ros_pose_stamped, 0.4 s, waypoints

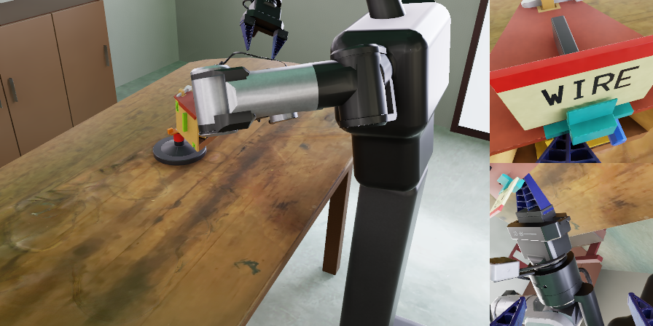R 370 -102 322, -20 71 -68, -68 -59 -42, 76. L 444 48 172, 86 -25 -45, -28 -96 0, 0. Camera -241 1130 788, 40 -76 -51, -88 -47 0
right_pose: {position: {x: 0.3696, y: -0.1024, z: 0.3224}, orientation: {x: -0.862, y: 0.308, z: 0.231, w: 0.329}}
right_gripper: {position: 0.0760}
left_pose: {position: {x: 0.4443, y: 0.0477, z: 0.1720}, orientation: {x: 0.844, y: -0.120, z: 0.518, w: 0.076}}
left_gripper: {position: 0.0000}

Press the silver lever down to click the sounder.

right_pose: {position: {x: 0.3696, y: -0.1024, z: 0.3225}, orientation: {x: -0.862, y: 0.308, z: 0.231, w: 0.329}}
right_gripper: {position: 0.0752}
left_pose: {position: {x: 0.4458, y: 0.0468, z: 0.1645}, orientation: {x: 0.844, y: -0.121, z: 0.517, w: 0.075}}
